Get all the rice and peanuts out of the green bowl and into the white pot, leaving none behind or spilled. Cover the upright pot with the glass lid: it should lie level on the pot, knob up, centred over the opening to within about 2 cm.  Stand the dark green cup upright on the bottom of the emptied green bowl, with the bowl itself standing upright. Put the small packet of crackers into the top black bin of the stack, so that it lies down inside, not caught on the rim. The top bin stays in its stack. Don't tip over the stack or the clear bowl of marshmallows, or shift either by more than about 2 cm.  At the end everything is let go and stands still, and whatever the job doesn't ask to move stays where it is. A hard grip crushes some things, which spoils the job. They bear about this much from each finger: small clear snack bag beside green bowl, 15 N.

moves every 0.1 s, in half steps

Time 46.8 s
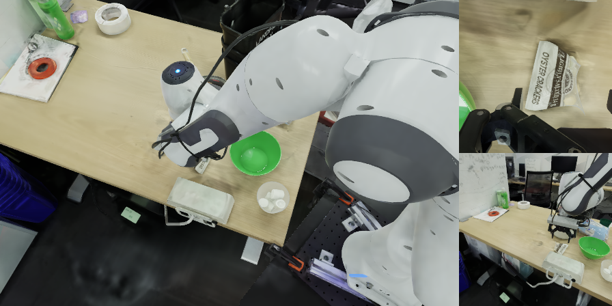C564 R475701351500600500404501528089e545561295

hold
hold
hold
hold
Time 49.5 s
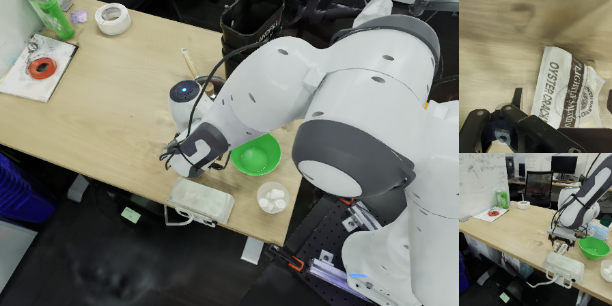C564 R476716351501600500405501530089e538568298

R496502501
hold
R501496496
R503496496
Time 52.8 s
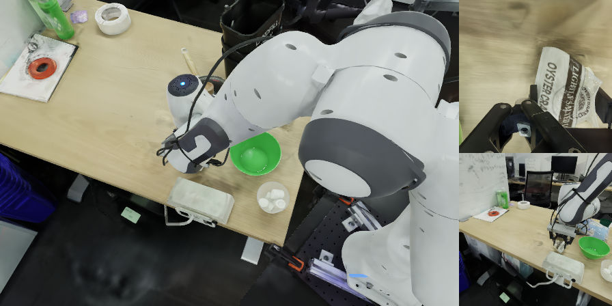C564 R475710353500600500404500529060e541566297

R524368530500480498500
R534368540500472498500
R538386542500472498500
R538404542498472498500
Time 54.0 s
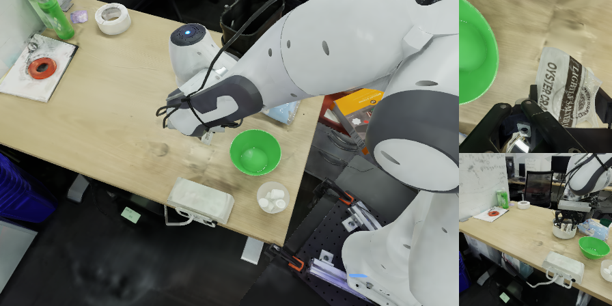C564 R481686360500600500401500510060e554555295

R499500504
R499498506
R497498506
R497498504
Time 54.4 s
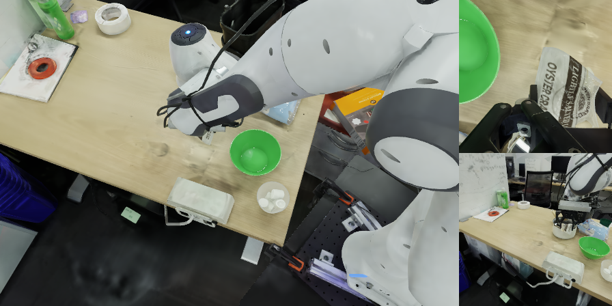C564 R481686361500600500401500510060e554555295

R495498503
R496498501
hold
hold
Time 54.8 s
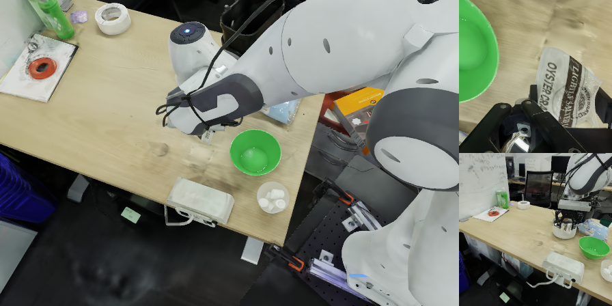C564 R481686361500600500401500510060e555555295

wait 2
R502474523500492500500
R507444544500482500500
R511408569500470500500
R515382583500464500500
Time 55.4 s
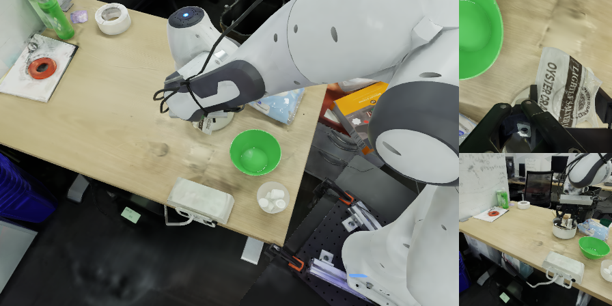C564 R481679367501600499400501501060e556555296

R518366590500460500500
R518362590500458500500
R516366590500456500500
R514372589500456500500
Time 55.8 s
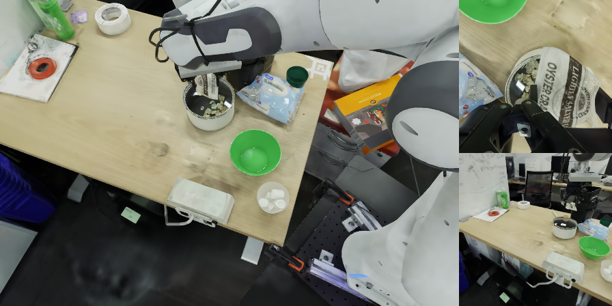C564 R484658381501600499402501480060e561553298

R517382594500454500500
R523388599500452500500
R526408601500454500500
R528428602502456500500
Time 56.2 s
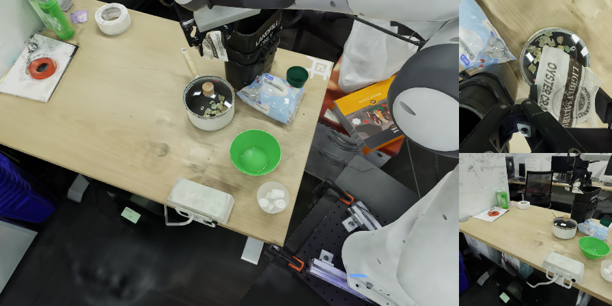C564 R490640395500600500409500458060e563553301

R527452597500460500500
R526470593500464500500
R526484589500464500500
R526490589500466500500
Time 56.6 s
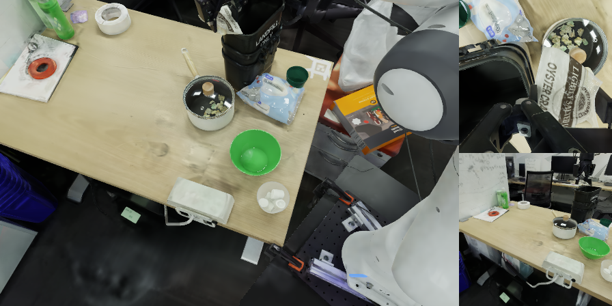C564 R498633408501600500418501442060e563556307

R531496588500466502500
R533500586498468502500
R535508585498468502500
R533512582497470504500
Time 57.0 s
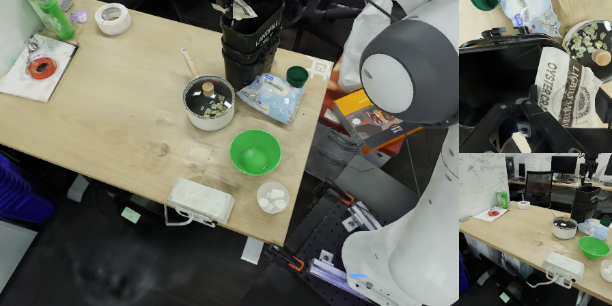C564 R507632419503600500428502430060e563559313

R515514561499478504500
R510516554499480506500
R507516548499482506500
R507516544499482506500
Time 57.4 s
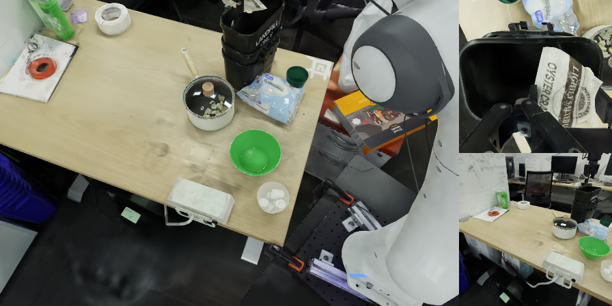C564 R513633427503600500435502424060e563563318

R502514537499486506500
R499512532499488506500
R493510529499488506500
R492510527499490506500
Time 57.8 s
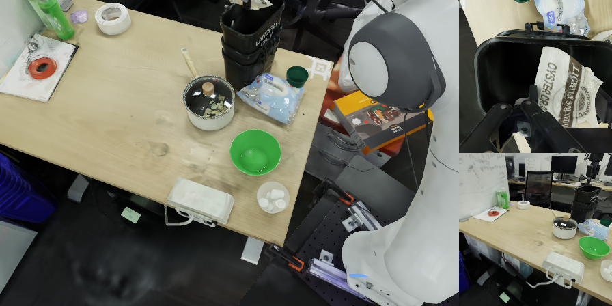C564 R517634431503600500440502420060e563564320

R490510525499490506500
R488510524499492506500
R488510522501492506500
R488510522501492506500
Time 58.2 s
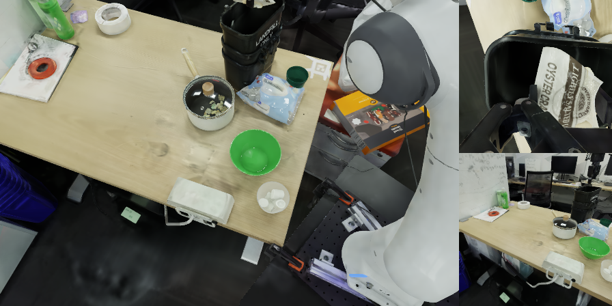C564 R519635433503600500442502418060e564566322

R487510520501494506500
R483508518501494506500
R479508515501496506500
R476508510501498506500
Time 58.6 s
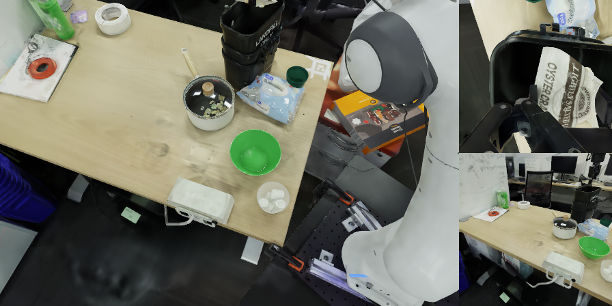C564 R520635434503600500443502418060e564566323

R476508510499498506500
R476506508499498506500
R476506508501498506500
R482506509
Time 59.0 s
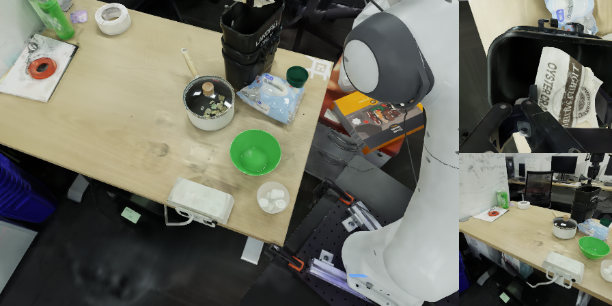C564 R518636434502600500444501417060e563567323

R489504506
R493502507
R495500505
R499500504
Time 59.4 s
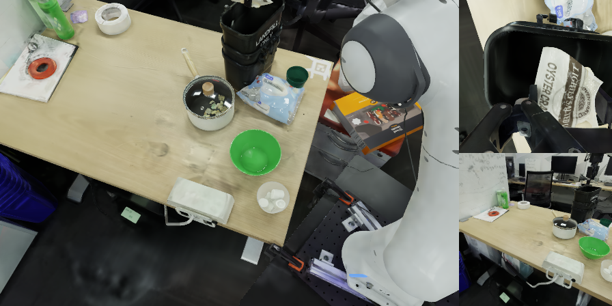C564 R517636435501600499444500417060e563568324

hold
hold
hold
hold
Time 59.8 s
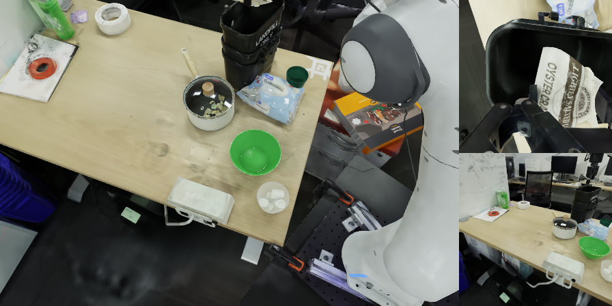C564 R517636436500600500444501417060e563568324

hold
hold
R503502496
R503502496
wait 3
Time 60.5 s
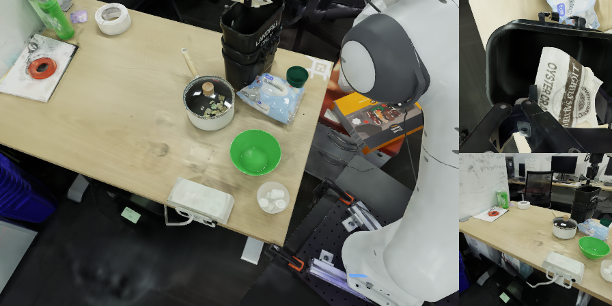C564 R517637436501600500444501417060e563568324

hold
R500496498
R503522494
R506546491500502500500
R506570491
R506582489
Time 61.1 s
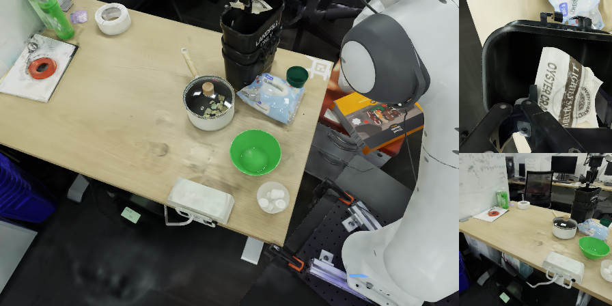C564 R518643436501600501444501417060e563568324

R504586490
R501586492
R499586494
R498588498
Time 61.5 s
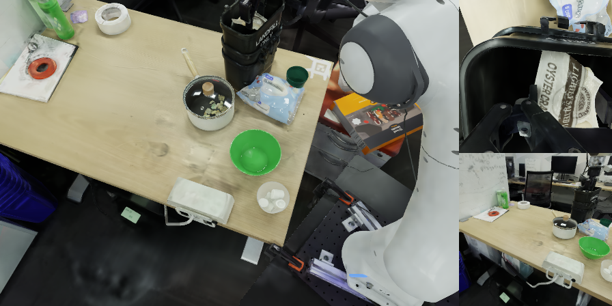C564 R519656435501600501443501418060e562568324

R496586499
R496584501
R492560501
R492552501
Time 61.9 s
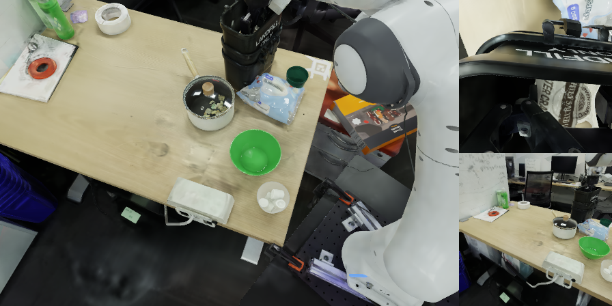C564 R520667435502600501443501418060e561570325

R489546502
R489544502
R489536502
R489534502
